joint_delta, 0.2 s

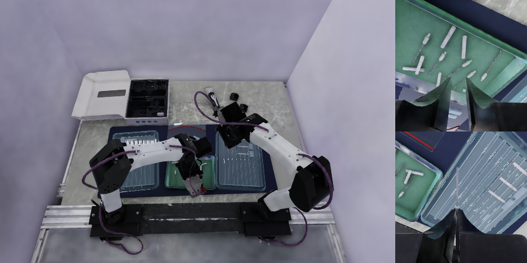R joints 30 81 65 -50 0 0, 254 -151 146, 35 21 -91, 51 -86 1, 4. L joints -63 104 74 -59 11 96, 159 12 70, -16 -11 -98, -39 92 -4, 20. Camera -177 2 965, 52 -3 -86, -2 -100 3

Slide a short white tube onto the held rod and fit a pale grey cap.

R498499498499492498496 L502513514471504515499
